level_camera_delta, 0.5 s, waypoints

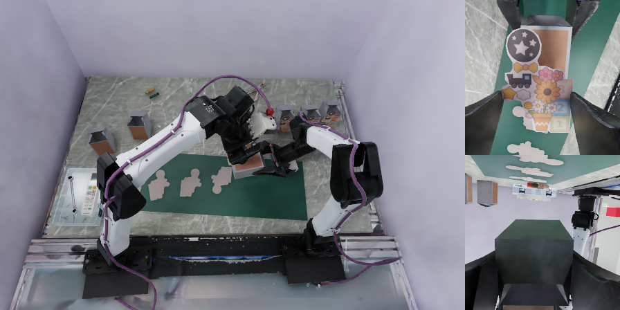R 125 828 429, -77 62 -14, 23 6 -97, 63. L 70 726 423, 54 83 15, 25 1 -97, 73. Camera 952, 5 87 49, 100 -6 0

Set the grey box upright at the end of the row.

R492495499491502505489 L498508493500503503494
